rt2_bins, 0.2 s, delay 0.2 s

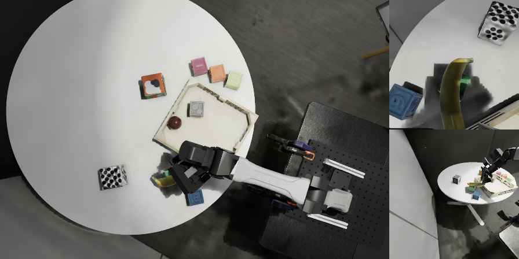R 546 92 114, 39 55 -74, 82 -57 1, 74. Camera 551 -2 1073, 3 -4 -100, -93 -36 -1

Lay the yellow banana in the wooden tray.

0 135 139 116 128 130 130 0
